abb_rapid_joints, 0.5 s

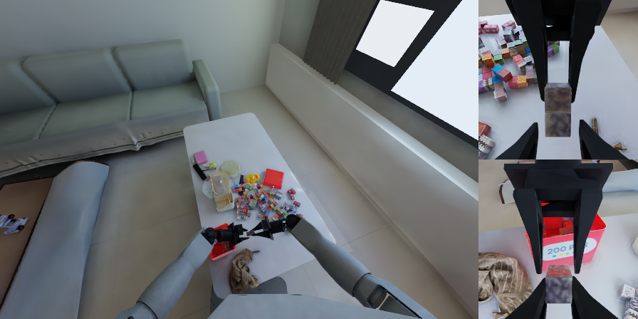R joints -5 -25 41 68 -3 22 60, 363 -10 166, -13 91 -39, 99 14 0, 19. L joints -5 26 -34 -77 -3 -12 45, 357 27 153, 13 -87 -48, -99 -14 0, 35. Torso joints -170. Base. Camera 162 59 1059, 61 0 -80, 0 -100 -1
T_ROB_R: MoveAbsJ [-5.0,-25.4,41.0,68.5,-3.0,22.4,59.6], vmax, fine, tool0;
T_ROB_R: g_MoveTo 19.5;
T_ROB_L: MoveAbsJ [-5.0,26.1,-34.3,-77.2,-2.8,-11.9,45.2], vmax, fine, tool0;
T_ROB_L: g_MoveTo 34.8;
Set_torso [-170.0];
Set_base [0.0,0.0,0.0];

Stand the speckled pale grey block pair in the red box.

T_ROB_R: MoveAbsJ [-5.0,-25.4,41.1,68.8,-2.1,21.7,59.0], vmax, fine, tool0;
T_ROB_R: g_MoveTo 8.6;
T_ROB_L: MoveAbsJ [-7.7,31.9,-31.1,-82.2,0.1,-11.1,47.5], vmax, fine, tool0;
T_ROB_L: g_MoveTo 35.5;
